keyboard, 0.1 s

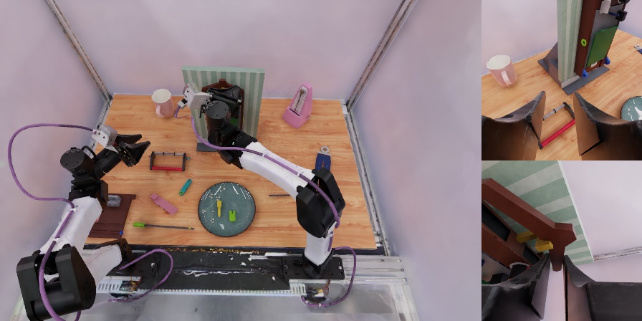R -10 563 576, 2 0 100, 38 -92 -1, 15. L -295 663 458, 61 -3 79, 79 0 -61, 36. Camera 917, 2 86 50, 100 -2 0

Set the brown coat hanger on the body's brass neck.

R> f1 x15 L> x1
